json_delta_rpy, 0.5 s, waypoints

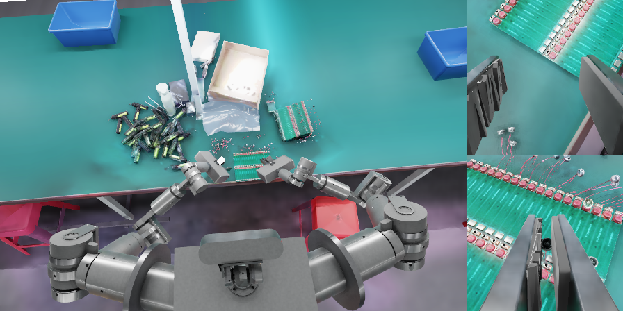R 529 -164 68, 69 35 -63, 44 -90 -1, 6. L 503 29 98, 36 -51 -78, -83 -56 -1, 42. Camera -105 10 1381, 46 -2 -89, -8 -100 -2

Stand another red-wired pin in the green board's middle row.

{"right": {"position": {"x": -0.6, "y": 0.1, "z": -0.9}, "rotation": {"roll": 0.0, "pitch": 0.2, "yaw": 0.1}, "grip": 0.04}, "left": {"position": {"x": 7.7, "y": 7.0, "z": -48.7}, "rotation": {"roll": 16.4, "pitch": 5.8, "yaw": -17.2}, "grip": 0.44}}
